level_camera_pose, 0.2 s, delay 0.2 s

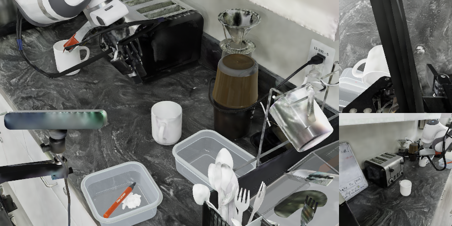R -78 626 1014, 42 90 -12, 26 1 96, 31. Camera 761, 0 59 80, 100 0 0
R480657503542590488526501596031

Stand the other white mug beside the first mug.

R492659496542590489525500597031
